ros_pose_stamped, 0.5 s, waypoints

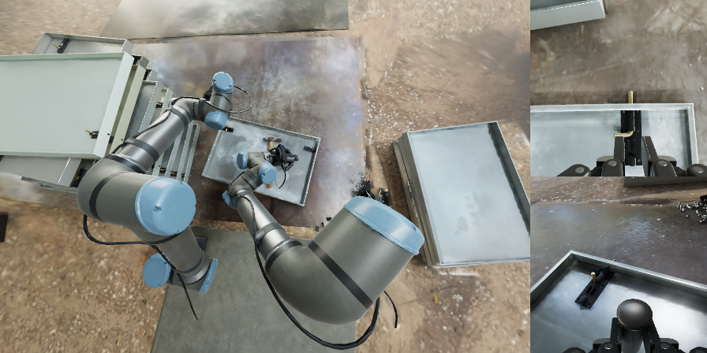R 558 -165 70, 30 -78 -55, -95 -30 -10, 21. L 725 254 98, 7 35 -93, 98 -17 1, 17. Camera 281 -87 836, 20 9 -98, 12 -99 -6
right_pose: {position: {x: 0.5582, y: -0.1645, z: 0.0701}, orientation: {x: 0.696, y: -0.539, z: 0.406, w: 0.245}}
right_gripper: {position: 0.0211}
left_pose: {position: {x: 0.7249, y: 0.2540, z: 0.0976}, orientation: {x: -0.753, y: -0.632, z: -0.141, w: 0.114}}
left_gripper: {position: 0.0173}

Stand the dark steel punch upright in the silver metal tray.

right_pose: {position: {x: 0.5572, y: -0.1600, z: 0.0540}, orientation: {x: 0.697, y: -0.539, z: 0.405, w: 0.244}}
right_gripper: {position: 0.0000}
left_pose: {position: {x: 0.7249, y: 0.2540, z: 0.0977}, orientation: {x: -0.753, y: -0.632, z: -0.140, w: 0.115}}
left_gripper: {position: 0.0177}
